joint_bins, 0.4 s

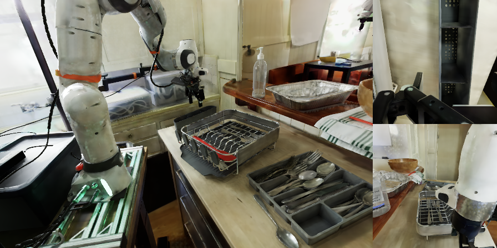R joints 31 16 16 -123 -10 140 25, 393 421 148, 4 1 -100, -48 88 -1, 84. Camera 283 -563 507, 4 90 -43, 99 -10 -11

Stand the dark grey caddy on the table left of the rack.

129 119 128 132 133 116 125 255
